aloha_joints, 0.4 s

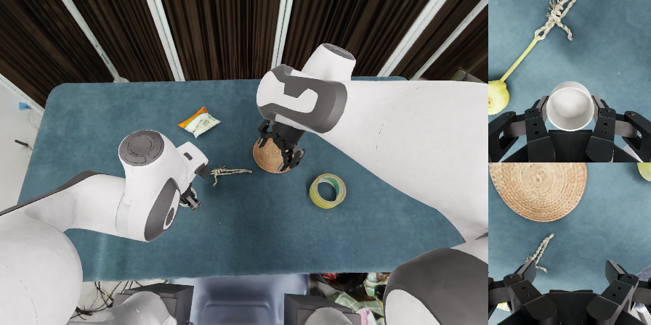R joints 12 12 1 -128 25 123 4, 450 -65 139, -31 29 -91, -78 -63 6, 85. L joints 1 -18 -19 -168 -12 152 -12, 324 162 120, 2 0 -100, -64 -76 -1, 51. Camera 157 -11 818, 37 3 -93, 8 -100 0
[0.013, -0.309, -0.339, -2.933, -0.211, 2.652, -0.209, 0.60, 0.218, 0.208, 0.024, -2.226, 0.437, 2.146, 0.065, 1.00]

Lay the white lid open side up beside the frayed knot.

[0.101, 0.003, -0.374, -2.935, -0.017, 2.935, -0.330, 0.12, 0.335, 0.466, -0.048, -1.934, 0.072, 1.957, 0.415, 0.99]
